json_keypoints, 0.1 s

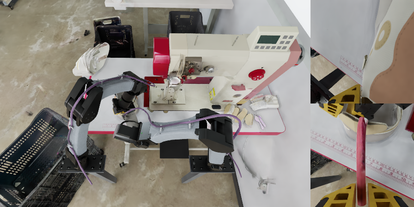R 151 75 85, 57 27 -78, 44 -90 1, 10. L 250 159 65, -14 45 -88, 35 -81 -47, 10. Camera -157 -19 862, 50 -2 -86, 0 -100 2
{"right": {"points": [83.4, 42.4, 178.4, 144.8, 88.3, 84.9, 158.0, 61.4, 85.1]}, "left": {"points": [266.7, 105.4, 170.7, 255.5, 147.2, 57.8, 245.2, 171.5, 71.8]}}

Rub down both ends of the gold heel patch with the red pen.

{"right": {"points": [74.4, 33.4, 176.4, 128.3, 75.1, 77.2, 138.2, 57.7, 77.3]}, "left": {"points": [266.6, 104.4, 170.0, 252.4, 149.2, 59.1, 245.8, 165.6, 68.4]}}
